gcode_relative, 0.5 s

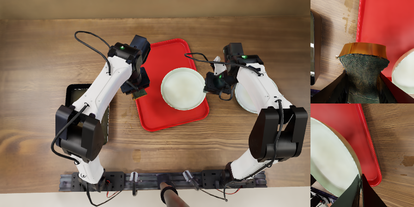R 340 -179 89, 3 35 -93, -12 -93 -35, 4. L 336 94 132, 1 -5 -100, 38 -93 5, 45. Camera 32 30 894, 30 -1 -95, -2 -100 0

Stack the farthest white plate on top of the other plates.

T1 G91 G1 X-6.2 Y-73.0 Z-0.1 A1.5 B-0.2 C-6.3 S0.0
T2 G91 G1 X-9.2 Y64.6 Z-7.5 A0.8 B0.3 C5.2 S41.2
